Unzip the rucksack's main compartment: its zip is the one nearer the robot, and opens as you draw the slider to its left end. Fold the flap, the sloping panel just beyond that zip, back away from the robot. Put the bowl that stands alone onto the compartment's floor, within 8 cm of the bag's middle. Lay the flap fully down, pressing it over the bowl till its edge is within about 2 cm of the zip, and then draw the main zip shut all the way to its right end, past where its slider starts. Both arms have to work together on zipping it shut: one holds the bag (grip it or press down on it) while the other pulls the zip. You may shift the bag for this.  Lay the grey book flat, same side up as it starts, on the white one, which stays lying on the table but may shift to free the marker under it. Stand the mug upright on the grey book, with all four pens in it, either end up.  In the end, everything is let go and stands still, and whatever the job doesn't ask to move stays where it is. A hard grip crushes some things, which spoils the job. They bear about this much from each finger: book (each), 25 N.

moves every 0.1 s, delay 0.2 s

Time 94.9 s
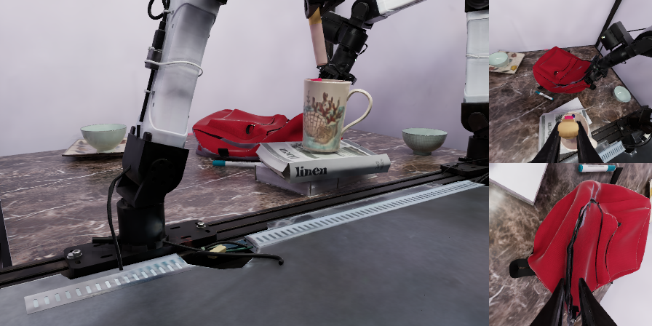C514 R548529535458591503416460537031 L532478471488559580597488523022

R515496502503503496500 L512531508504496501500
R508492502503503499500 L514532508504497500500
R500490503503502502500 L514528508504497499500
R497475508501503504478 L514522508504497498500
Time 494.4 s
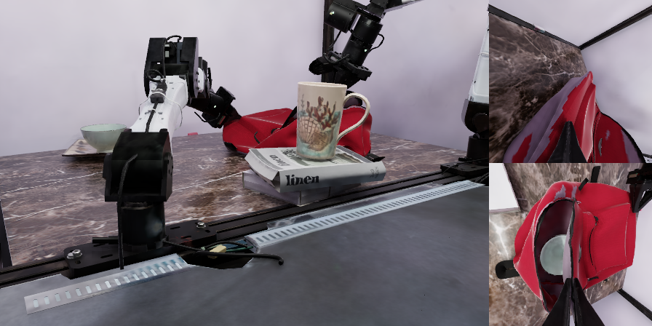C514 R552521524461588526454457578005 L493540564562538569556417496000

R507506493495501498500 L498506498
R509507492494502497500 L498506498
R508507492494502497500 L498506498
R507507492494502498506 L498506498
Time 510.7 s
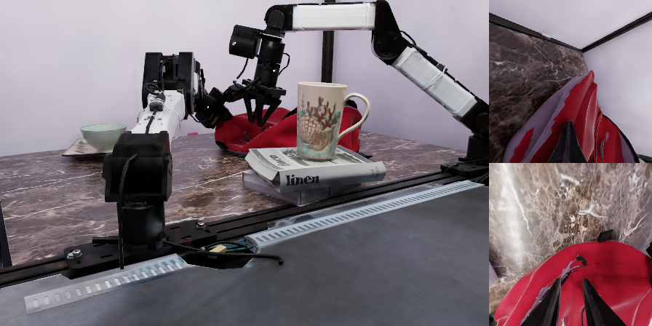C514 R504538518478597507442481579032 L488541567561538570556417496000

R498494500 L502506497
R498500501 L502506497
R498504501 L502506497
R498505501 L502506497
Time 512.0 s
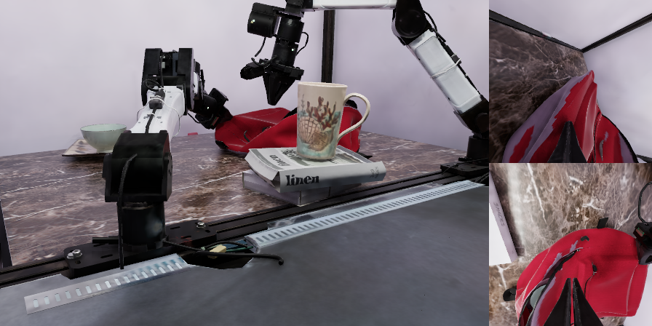C514 R517522519475597506442480579000 L488542566561538570555416498000

R533492507 L497452499506500498500
R534491509498499499500 L498452500507500498500
R534489510498500500500 L498451502508500498500
R536492508 L499451503509500498500
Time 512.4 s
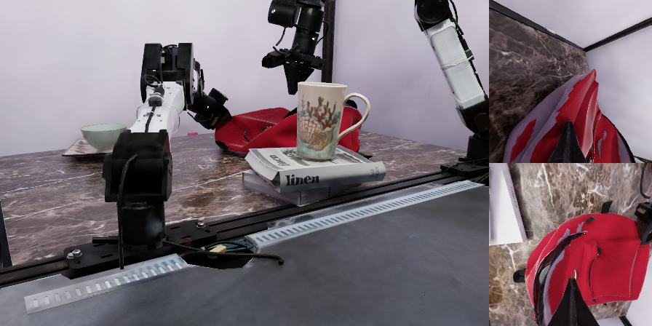C514 R529518522476597504442482579000 L488542565560541569554416503000

R536493508498501499500 L500456489507505499500
R533492508498501500500 L501461475504509501500
R532493508498501500500 L503466463502513502500
R525496506 L506463469505514501500
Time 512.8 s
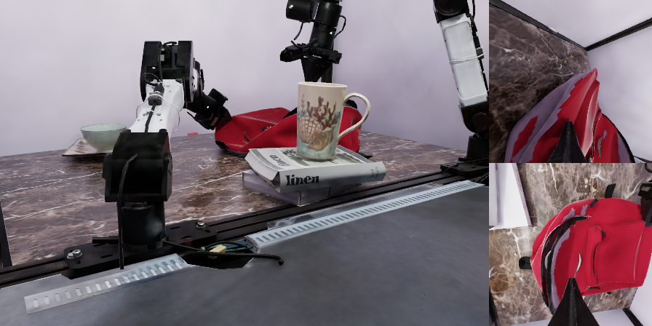C514 R540515525476597504444483581000 L487544561559545567555417506000

R515498502 L509463465503518502500
R506500498 L509465460499521503500
R503504496498499498500 L511466465499519502500
R502504497498499498500 L512470465498518502500
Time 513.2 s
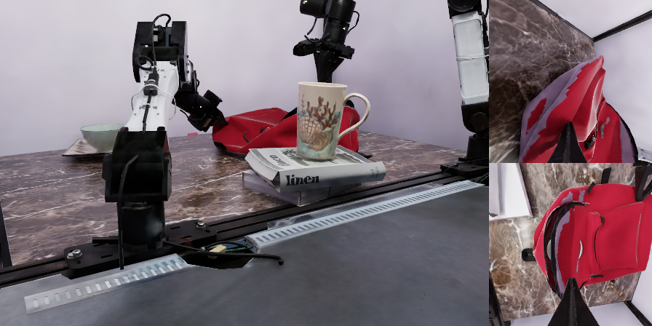C514 R546513527475597505445482582000 L483544552561552560560421507000

R502504497498499498500 L515474467499517502500
R502503497 L517480470499516503500
R502503497 L519486472499515503500
R502503498 L520491478500514502500
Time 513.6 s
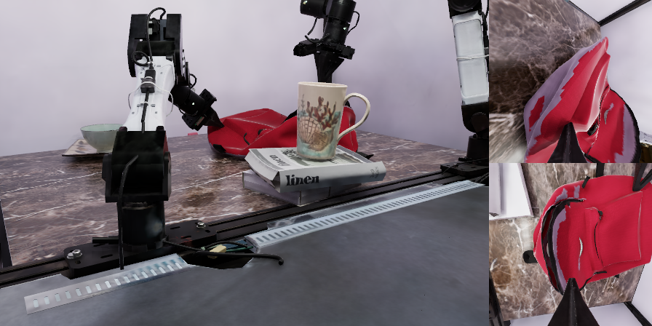C514 R546514527475597504445483582000 L481545544563560549566426506000

R502503499 L521496482500512501500
R501503500 L521497488501509498500
R500502500 L521499493501506497500
R500502500 L519503493500505496500
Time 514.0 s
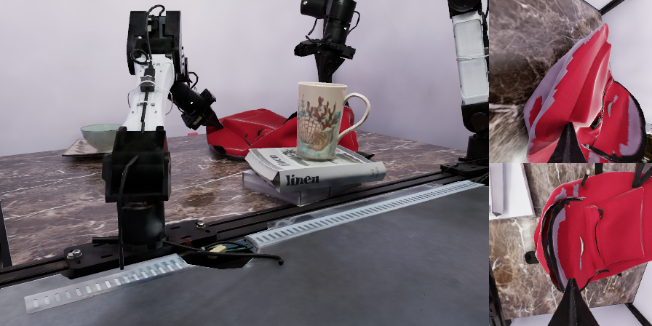C514 R547514526476597503444484582000 L481545542563561548569428501000

R499502500 L519506494500505496500
R499502501 L518510493499505496500
R499502501 L518514492498504497500
L517516491497504497500
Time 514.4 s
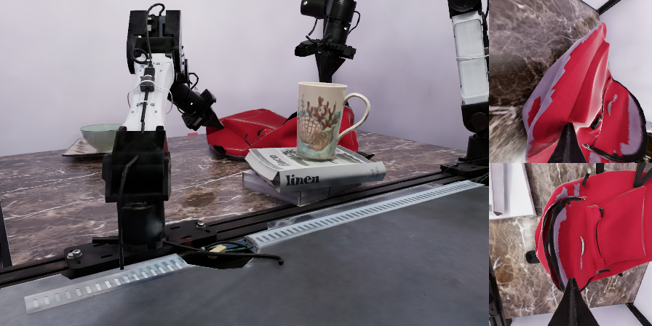C514 R547514526477597503444484582000 L482545543565559548568427499000

L517516491496504498500
L516519491495503498500
L516522490494503498500
L515525489494503498500
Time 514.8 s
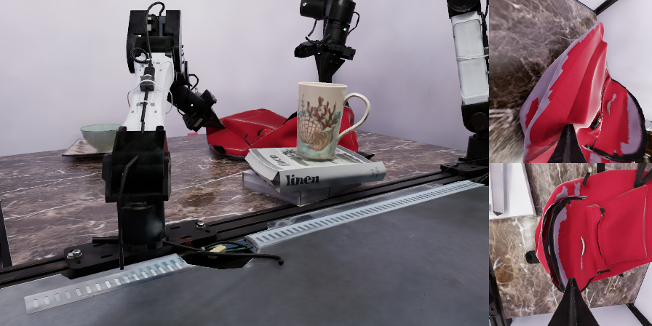C514 R547514526477597502444485582000 L482545543565558548568426497000

L515526489493503499500
L515526489493503499500
L514526489493503499500
L514526489493503499500
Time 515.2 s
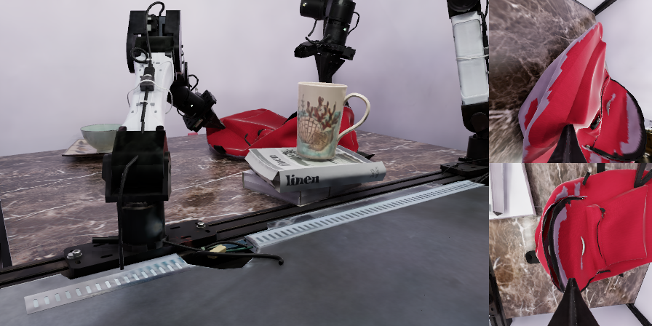C514 R547514526477597502444485582000 L483545543566557548567426496000

L514526489493503499500
L514526489493503499500
L514526489493503499500
L514526489493503499500
L515526489493503499500
L515526489493503499500
L515526489493503499500
L515526489493503499500
L515526489493503499500
L515526489493503499500
R500500500 L500500500500500500500
hold
L503501500
L503503498
R493510499501492500500 L503503498
R486520498501484499500 L503503498
R484528497501485498500 L503503498
R486533496499488497500 L503503498
R493528493499494498500 L503503498
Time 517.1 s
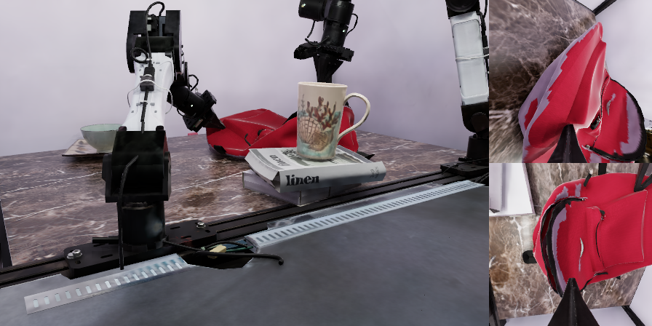C514 R545518527477597502438484577000 L483545543566557548567426496000

R497520491499498500500 L503503498
R500514489499499500500 L503503498
R502509488 L503504498
R502503489499499501500 L503503498
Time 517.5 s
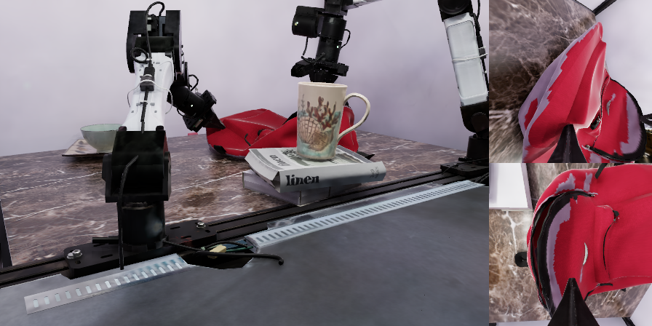C514 R545527527482598500435488575000 L483545543566557548567426496000

R502501489 L503504498
R503498489 L503503498
R505498488 L503503498
R507498486499499501500 L503503498
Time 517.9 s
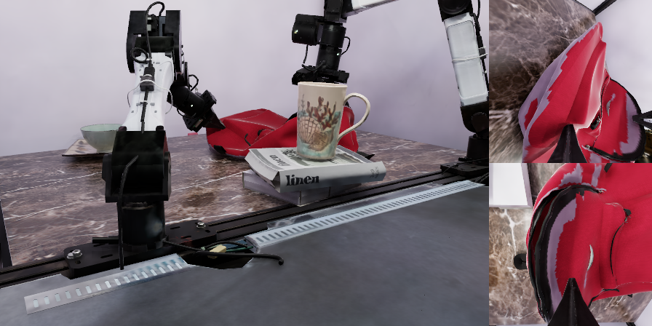C514 R545530526482598499434489575000 L483545543566557548567426496000

R509499485499499499500 L503503498
R508498486 L503503498
R507497487 L503503498
R506495488 L504499493496501500500
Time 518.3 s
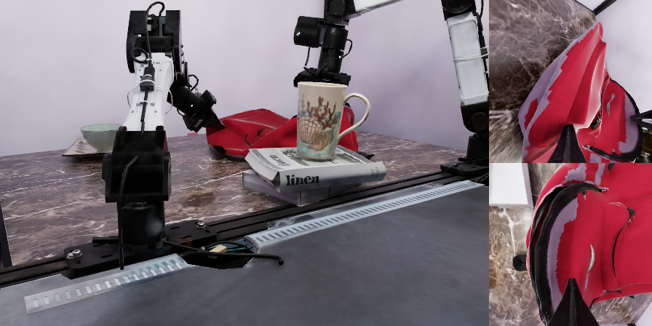C514 R546531525482598499434489574000 L483545543566557548567426496000

R506494489 L504495488492501500500
R506494490 L504488488492501499500
R505496494 L504480489493501499500
R504500497 L506473492497501499500
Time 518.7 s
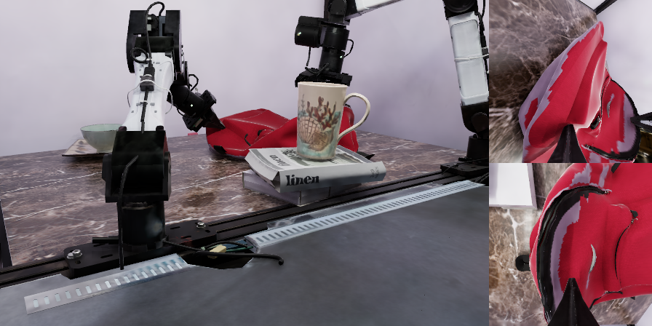C514 R546530523481598500433487573000 L482545541565561546568427502000

R504502498 L507466496
R503502499 L508466500503502497500
R502502499 L509461504506503497500
R502502499 L510457509510503497500
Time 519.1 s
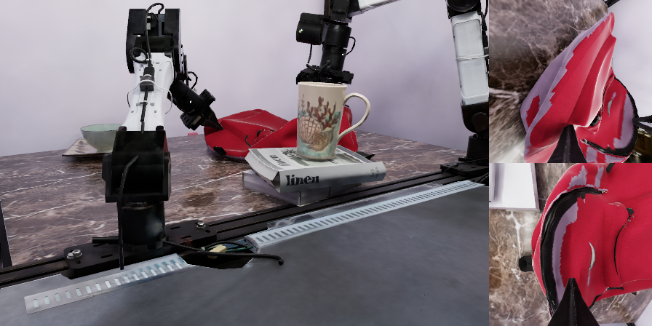C514 R547530523481598499434488574000 L481545538563565541569428508000

L510454513513504496500
L511452516515504496500
L511449518517504496500
L511447519518504496500
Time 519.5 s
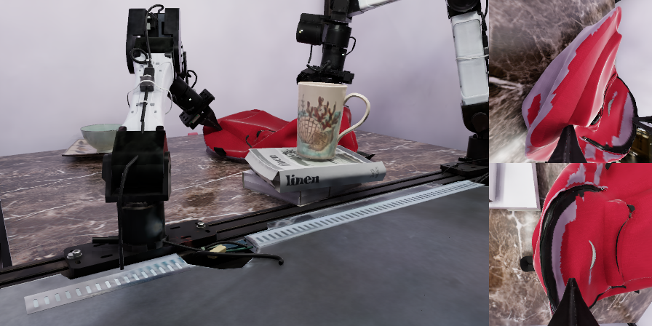C514 R547530523482598499434488574000 L481545536562568539569429512000

L511444520519504496500
L511443521519504496500
L512444521520504496500
L512444521520505495500
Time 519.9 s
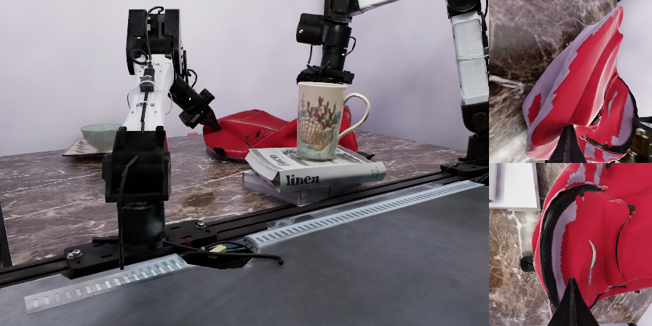C514 R547530523482598499434489574000 L480545536562569539570430513000

L513444520520505495500
L513444520520505495500
L513444520520505495500
L513446519520505495500
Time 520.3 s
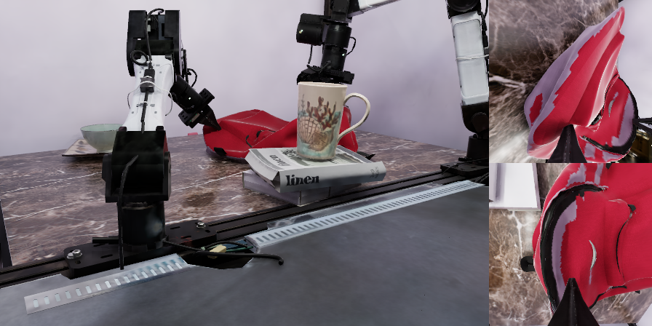C514 R547530522482598499434489574000 L480545537561569539571430513000

L513451517518505495500
L513458513516505495500
L512462510514504495500
L509468508511503496500
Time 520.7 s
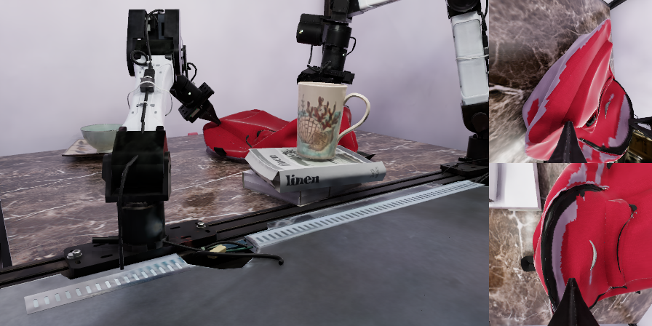C514 R547530522482598499434489574000 L480540540562566543570429508000

L506477504508502498500
L504491501503501499500
L503505499
L502512498496500500500
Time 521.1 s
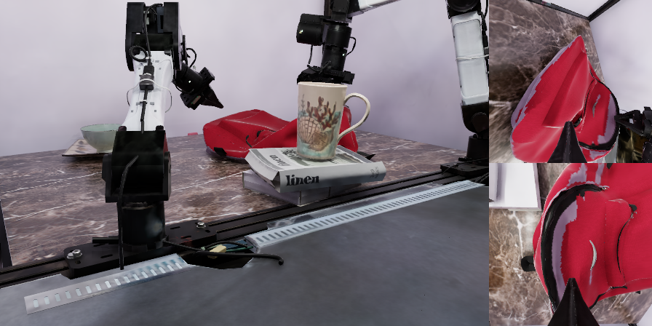C514 R547530522482598499434489574000 L482528543565558550568426496000

L502513497496500500500
L502512497496500500500
L501512497496500500500
L501511498496500500500
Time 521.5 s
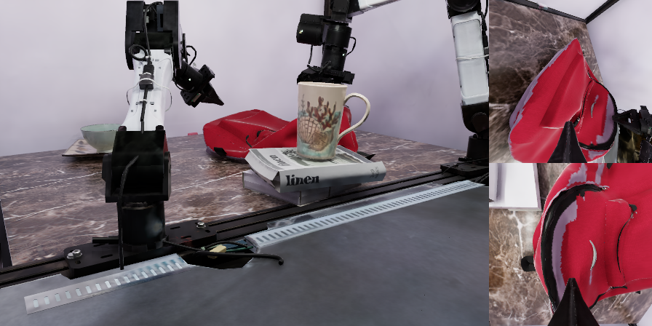C514 R547530522482598499434489574000 L482529543565557549568426496000

L500510498497500500500
L500510499497500500500
L499509500
L499508500
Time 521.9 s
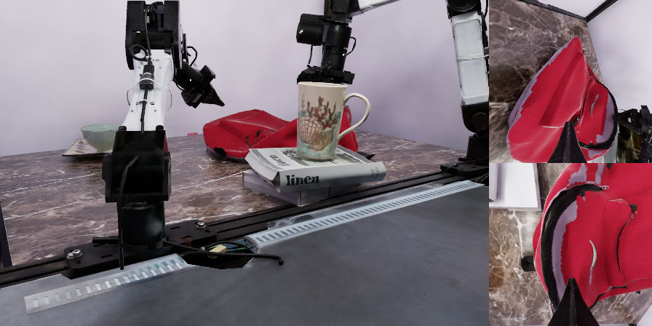C514 R547530522482598499434489574000 L482529542566558548567426497000

L499507500
L499502501
L499497502
L499496502
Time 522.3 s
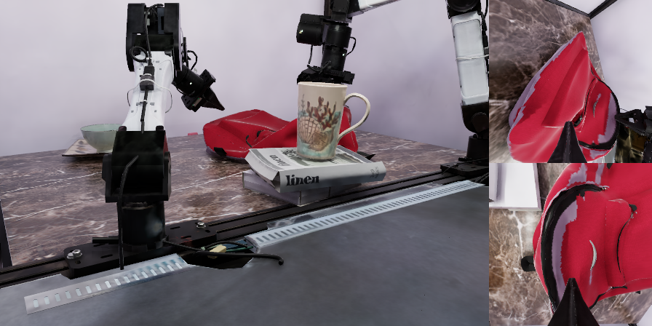C514 R547530522482598499434489574000 L482532541566559547567426499000

L499497502
L499498501
hold
hold
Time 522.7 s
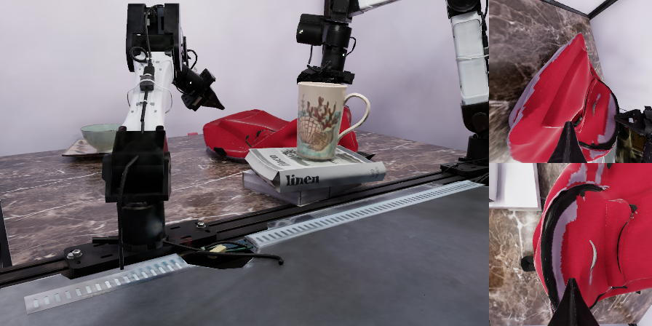C514 R547530522482598499434489574000 L482531542566559547567426499000

L502489511503497497500
L504478522507494494500
L506467532510492491500
L506469529510493491500
L517478527510490488500
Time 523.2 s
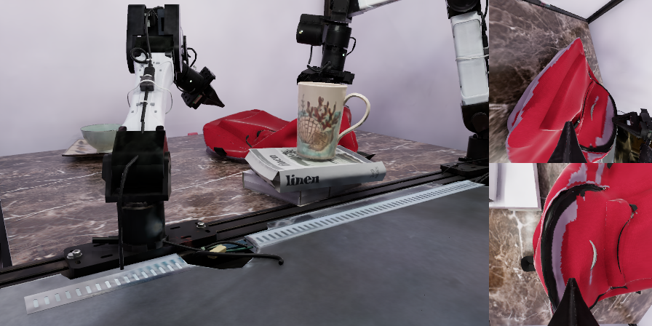C514 R547530522482598499434489574000 L482527547565554553564424498000

L526489524510486484500
L527507513507485485500
L522501507510485488500
L512484507514485491500
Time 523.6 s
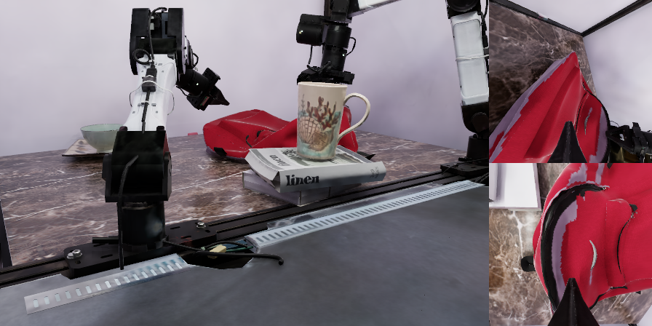C514 R547530522482598499434489574000 L489536550566549557556417507000

L501478509515489496500
L497489507510493499500
L496495505507496501500
L497500503504497501500
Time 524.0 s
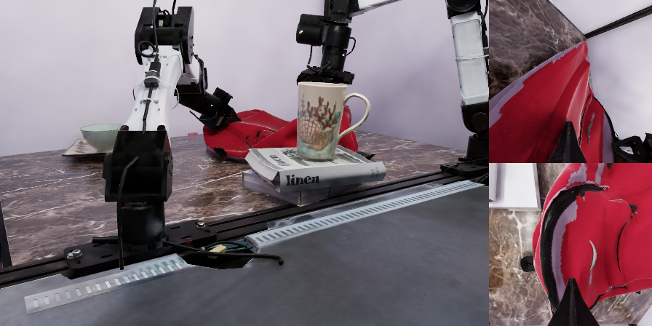C514 R547530522482598499434489574000 L493541549564542564550414507000

L497506501502497501500
L497511501501497501500
R507491499499498497500 L497516500500497501500
R514482496498497493500 L497521499499497501500
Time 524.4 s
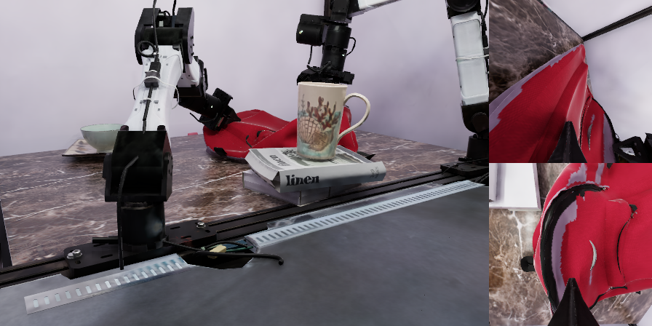C514 R547530522482598499434489574000 L493541549564540565550413504000

R505471503503498499540 L497521499498497501500
R496464509507500505540 L496521498497497501500
R492469511509500507540 L496521498497497502500
R494467505514501513526 L496522498497497502500
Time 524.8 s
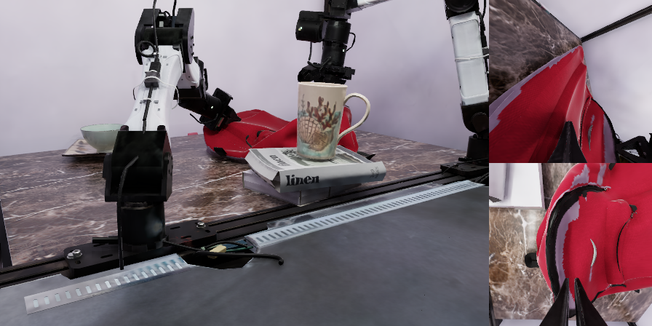C514 R548526522485599498433491573041 L493540550564539566550413503000

R498464499517501517521 L496522498497497502500
R500465496516501518509 L496521498497497502500
R500467497514501517500 L497521497496497501500
R497475502511502515500 L497521497495498501500
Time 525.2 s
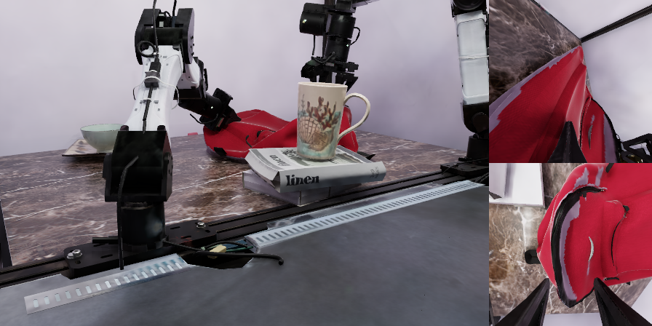C514 R551522520480598506431481570063 L493540550564538566550413502000

R498484501509502511500 L497522496494498501500
R498486500508502510500 L497522495493498501500
R497483501508502510500 L497522495493498501500
R496481501508502511500 L498522495493498501500
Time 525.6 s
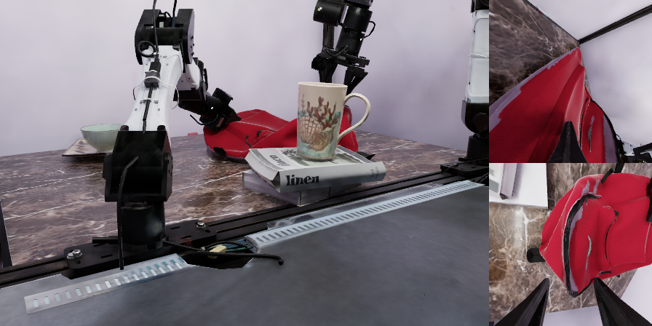C514 R553520517474596511432474568063 L493540550564536567549413500000

R497481501507502510500 L497522495493498502500
R497482501507502510500 L498522495492498502500
R496483502506502509500 L497523495492498502500
R494484504505503509500 L498523495492498502500
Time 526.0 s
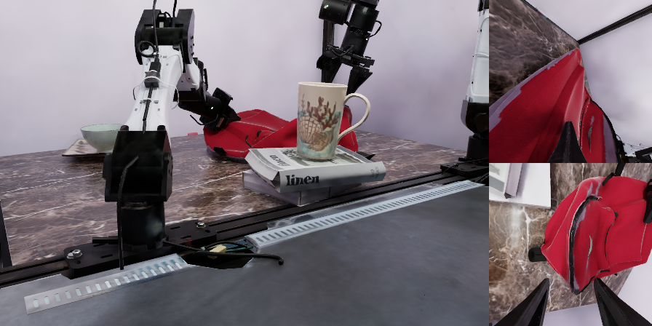C514 R554518516471595514432470567063 L493540550564536568549413500000

R492485506504503509500 L497522495492498502500
R492486506504503508500 L497523495492498502500
R492486506504503508500 L497523495492498502500
R492486506504503508500 L497522495492498502500
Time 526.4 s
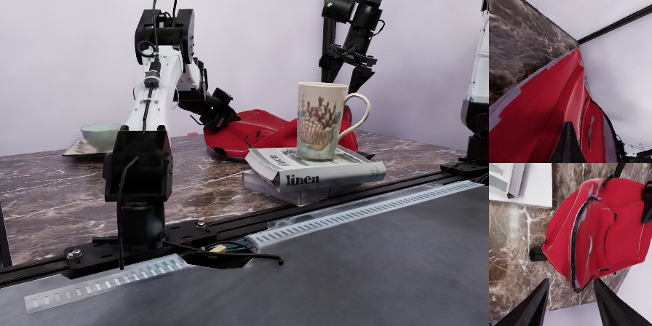C514 R555518515471595514432469566063 L493540550564536568549413500000

R493486505504502508500 L498523495492498502500
R495490504503502506500 L497523495492498502500
R497495502502501503500 L497522495492498502500
R498500501 L498523495492498502500
